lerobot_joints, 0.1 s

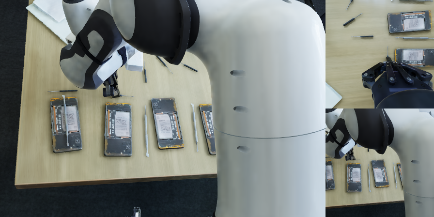R joints 16 47 1 -109 -29 146 -47, 559 130 16, -2 -29 -96, -100 3 1, 4. Camera -32 211 850, 53 -21 -82, -9 -98 19
{"j1.pos": 16.3, "j2.pos": 47.2, "j3.pos": 0.7, "j4.pos": -108.7, "j5.pos": -29.1, "j6.pos": 145.6, "j7.pos": -47.3, "grip.pos": 5}

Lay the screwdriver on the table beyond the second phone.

{"j1.pos": 16.8, "j2.pos": 47.2, "j3.pos": 0.2, "j4.pos": -108.7, "j5.pos": -29.3, "j6.pos": 145.9, "j7.pos": -46.8, "grip.pos": 0}
